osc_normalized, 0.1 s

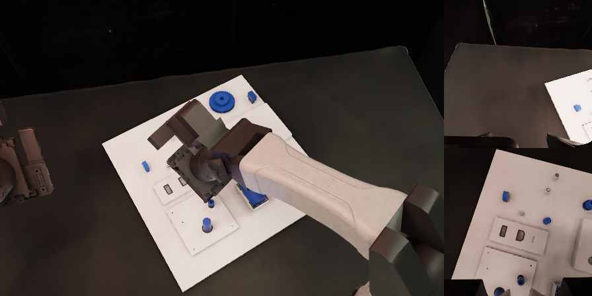R 301 -49 102, 38 25 -89, 56 -83 1, 27. L 340 245 219, 75 0 -66, -1 -100 -1, 72. Camera -4 -3 809, 47 -12 -87, -25 -97 0

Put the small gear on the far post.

[0.144, -0.045, 0.014, 0.009, -0.031, -0.050, 0.28, 0.000, 0.000, 0.000, 0.000, 0.000, 0.000, -0.95]
